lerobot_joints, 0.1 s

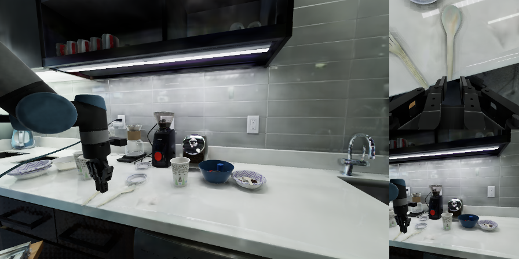R joints -162 -94 146 -144 -90 -10, 263 231 73, 4 2 -100, 47 -88 0, 22. Camera 307 -313 310, 52 85 -10, 85 -52 0
{"j1.pos": -161.6, "j2.pos": -94.3, "j3.pos": 146.0, "j4.pos": -144.4, "j5.pos": -89.6, "j6.pos": -9.9, "grip.pos": 26}

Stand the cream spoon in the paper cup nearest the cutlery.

{"j1.pos": -161.1, "j2.pos": -92.4, "j3.pos": 145.7, "j4.pos": -146.2, "j5.pos": -89.7, "j6.pos": -9.4, "grip.pos": 26}
